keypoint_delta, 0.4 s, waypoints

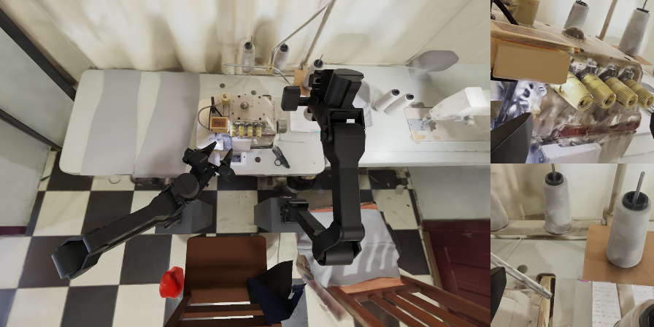R 215 487 360, -1 52 85, 100 0 2, 86. L -45 623 219, 52 11 85, 82 -32 -47, 65. Camera 812, 5 96 26, 100 -5 0

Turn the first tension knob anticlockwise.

R500500500 L516514516476502516513487493
